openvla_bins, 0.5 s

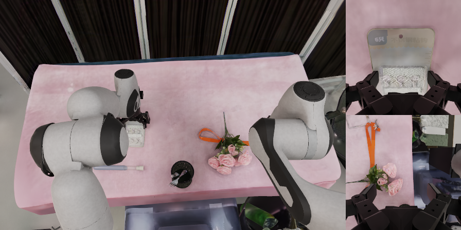R 312 107 919, 0 50 87, 0 87 -50, 85. L -175 53 1271, 1 63 78, 100 2 -3, 85. Camera 1158, -1 -47 -88

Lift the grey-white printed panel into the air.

118 125 132 129 129 135 255 128 125 124 129 128 127 200
